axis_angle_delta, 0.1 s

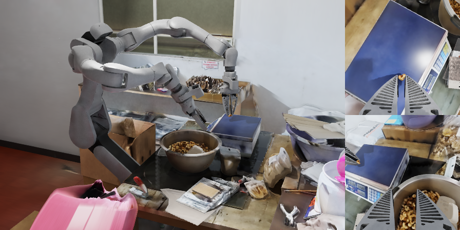R 532 55 200, 47 35 -81, 34 -92 -20, 59. L 602 344 166, 8 -15 -99, -87 -50 0, 16. Camera 982 -1597 871, -33 88 -34, 94 35 0

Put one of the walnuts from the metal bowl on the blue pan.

right position: 11.2 -11.7 -2.3; rotation: -0.46 -0.04 -0.89 26.9; gripper: 6.0
left position: 0.1 0.5 -1.9; rotation: 0.91 -0.32 -0.24 0.3; gripper: 1.4
